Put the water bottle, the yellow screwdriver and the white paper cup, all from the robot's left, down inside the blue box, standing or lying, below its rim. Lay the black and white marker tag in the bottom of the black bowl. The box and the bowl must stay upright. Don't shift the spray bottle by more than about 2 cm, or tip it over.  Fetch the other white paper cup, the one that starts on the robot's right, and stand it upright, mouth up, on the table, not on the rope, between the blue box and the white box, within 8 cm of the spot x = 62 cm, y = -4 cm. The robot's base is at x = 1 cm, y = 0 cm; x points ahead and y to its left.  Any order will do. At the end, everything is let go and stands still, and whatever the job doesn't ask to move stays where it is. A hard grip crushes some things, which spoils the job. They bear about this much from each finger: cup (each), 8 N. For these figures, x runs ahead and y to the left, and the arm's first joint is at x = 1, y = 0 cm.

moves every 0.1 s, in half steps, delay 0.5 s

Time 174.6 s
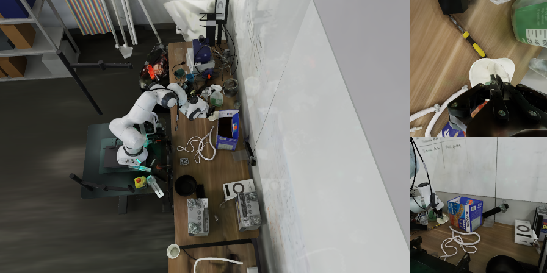C563 R515992554541589518571456555004e430852506

R492494496
R494498496
R496500498
hold
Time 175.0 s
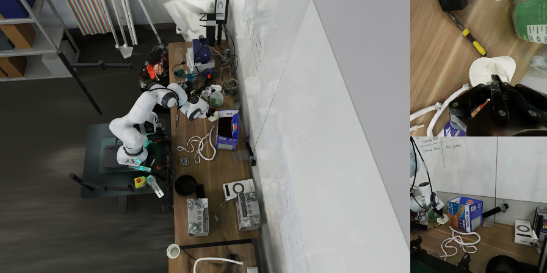C563 R515992553540590517572457554004e430852505

hold
hold
hold
hold
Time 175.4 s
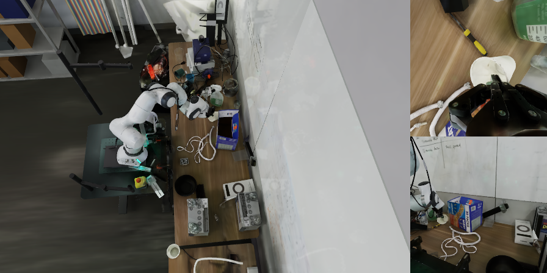C563 R514991553540590517573458554004e429850505

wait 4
R510496510500512504495
R520490517500526506514
R525486525500536510500
R529484533500540512500
R531488535500540514493
R535494531500538514486
R541502525500534516488
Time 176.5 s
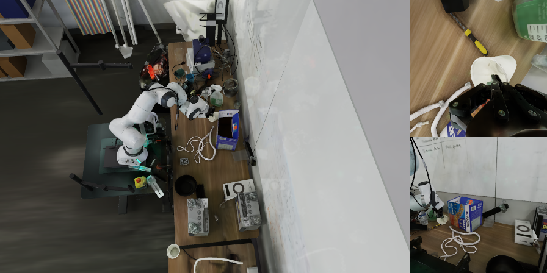C563 R515991552539591515575459551002e428850506

R547510523502532516500
R549516522502526514500
R551522522504522514500
R551526520504516514500
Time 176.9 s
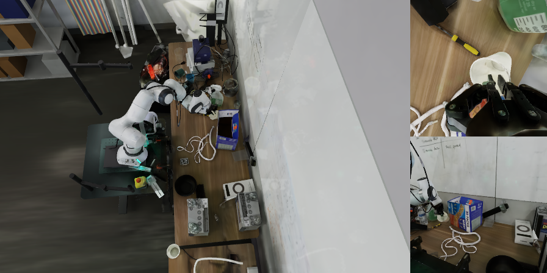C563 R518986556535593506587465536007e425850509

R553530520506514516495
R551532522508510516514
R549534526510508516500
R545534529512504514527
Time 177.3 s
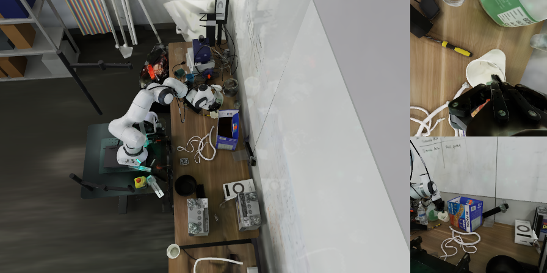C563 R523984558529596500593472524004e426853509

R541534531514502514518
R529514529512500514509
R517494525510498514500
R507474522508498516500
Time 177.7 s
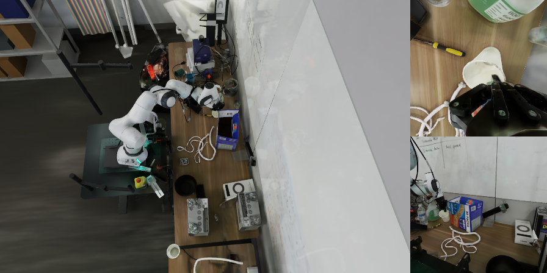C563 R530984558523597497596478518011e430858506

R499462520508496516500
R495466518508496514500
R494472514508496514500
R492486512508496512500
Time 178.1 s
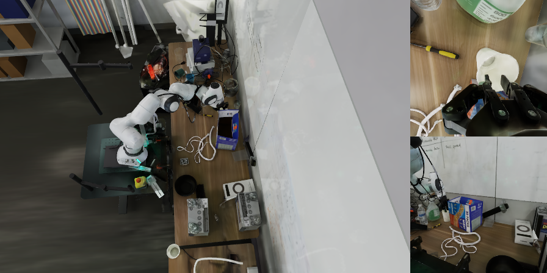C563 R535984559518598498597482516029e434863504

R492496510508496510500
R492506510508496508500
R492508510508496508500
R492510508508496508500
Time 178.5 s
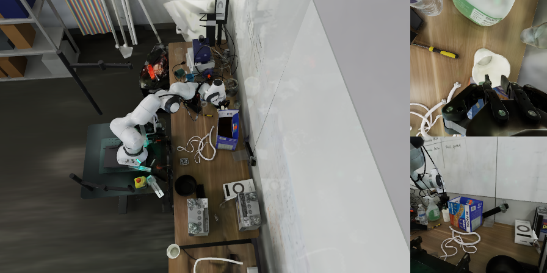C563 R536978560515599498598486515029e435863503

R492508508508496508500
R496506506508498506500
R498504506506500504500
R500502504
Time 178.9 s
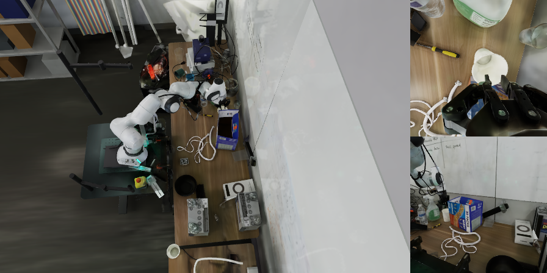C563 R535976561514599498598487516029e436862502

R500502504
hold
hold
hold
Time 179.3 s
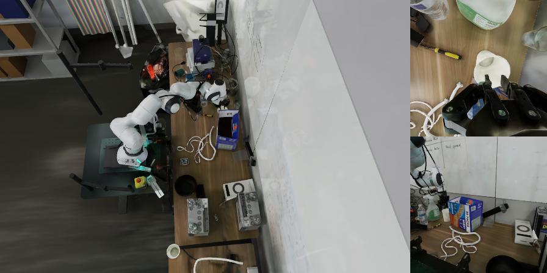C563 R535977561510599501598490516029e436862501

hold
hold
hold
hold
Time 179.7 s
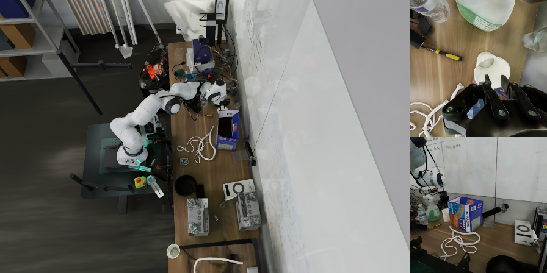C563 R534977562510600502598490516029e437862501

hold
hold
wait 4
R504512498502478500500
R506526498504456502500
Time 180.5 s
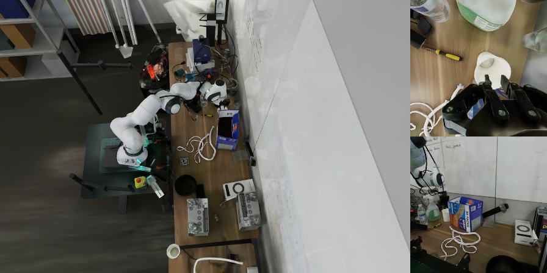C563 R534977562510600502598490516029e437863501

R508538498504452502500
R512544500506456502500
R514540500504472500500
R512536504504482498500
R510528508502490498500
R508522510502492496500
R508512508502494496500
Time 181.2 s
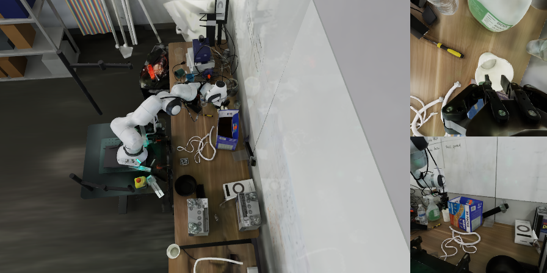C563 R534981561507600504594492534029e438866500

R508506504502494498500
R510500502
R510498502
R508498500502496498526
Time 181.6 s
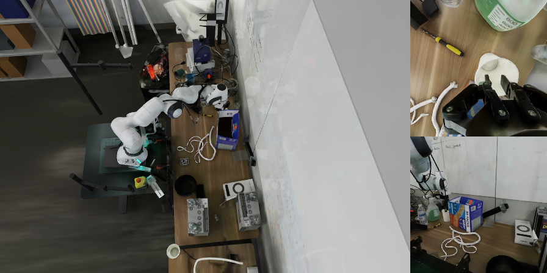C563 R535986561506600505592492539029e440870498

R506500500500496498526
R504500498500496498524
R504500500500498498515
R502500500500498498506
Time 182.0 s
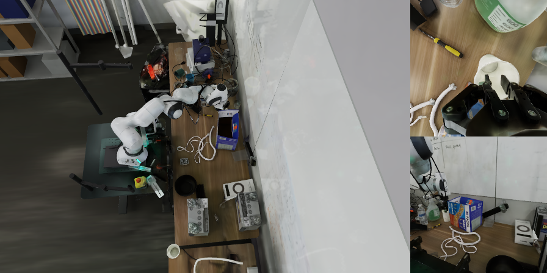C563 R535987562507600506591492540029e440872498

hold
hold
hold
hold
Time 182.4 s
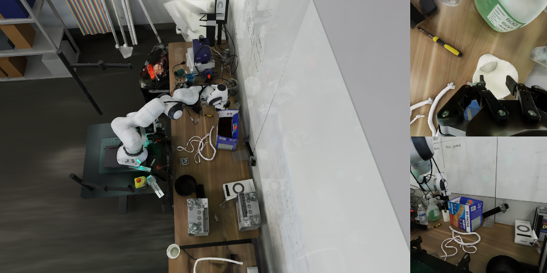C563 R535987562507600506591492541056e440872498

hold
hold
hold
R498510500
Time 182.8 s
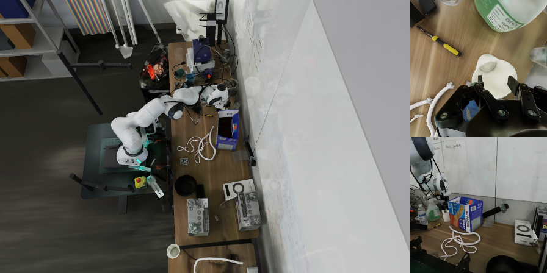C563 R536987562507600506590491542056e440872498

R498518500
R498526502
R500530504
R500534504
R498538504
R496536502
R494536500
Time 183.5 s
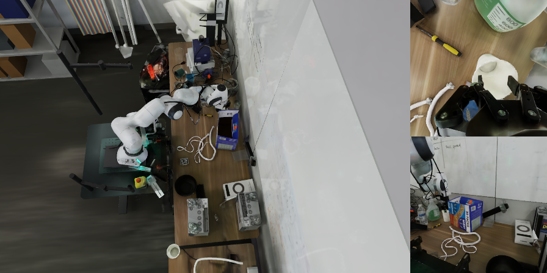C563 R536988562508600506590491542055e440873498

R492534498
R490534498
R488534498
R488534498
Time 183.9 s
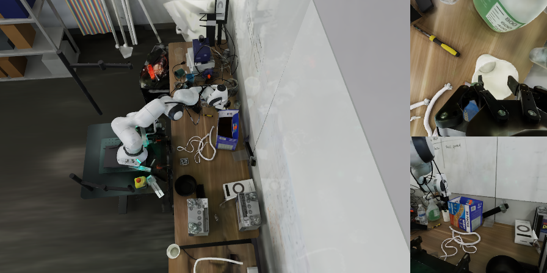C563 R537988562509599506590489542055e440874497

R488534498
R488534498
R488534496
R488534496
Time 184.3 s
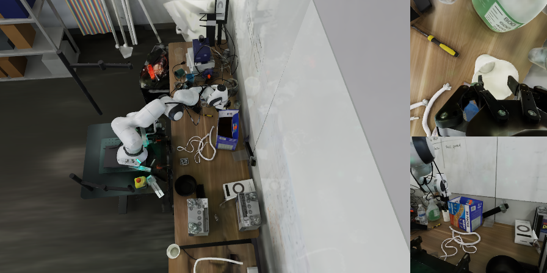C563 R537988563509599507590489542055e440875497

R488534496
R488534496
R488534496
R484528496500502506500
R482524493500502506500
R478524491500502508500
R476524489500502508500
R476526489500502508500
R476528491498502508500
R476530491498502508500
R476532491498502508500
R476530491498502508500
R476530491498502508500
R476530491498502508500
R476530491498502508500
R476530491498502508500
R476530491498502508500
R476530491498502508500
R476530491498502508500
R476530491498502508500
R476530491498502508500
R476530491498502508500
R476530491498502508500
R476530491498502508500
R500500500500500500500
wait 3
R498488500
R498478500
R496464500
R492452498
R488450498
R486454496
R484466496
R482478493
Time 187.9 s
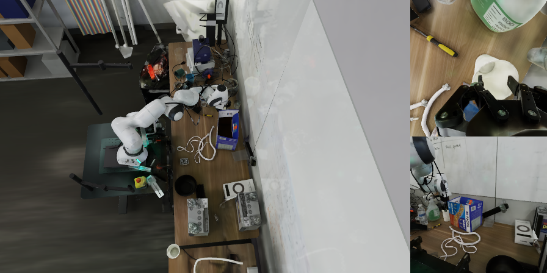C563 R538988563510599508590488542055e441874497

R484486494
R484488496
R488488498
R488486498
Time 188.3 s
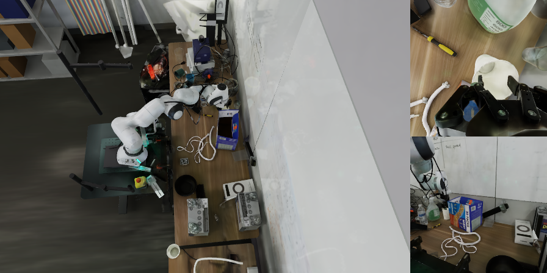C563 R539983563510599508590488542055e441871497

R490486498
R492488498
R496492496
R500498496
